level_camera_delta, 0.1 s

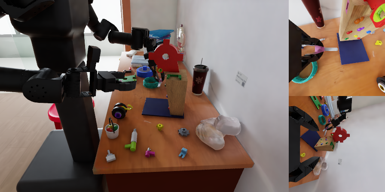R -49 302 643, 82 20 54, 55 0 -83, 94. L 99 461 976, 27 93 -25, -91 33 26, 20. Camera 552, 0 51 86, 100 1 0

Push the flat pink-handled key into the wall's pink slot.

R500500500 L510478498492499470494
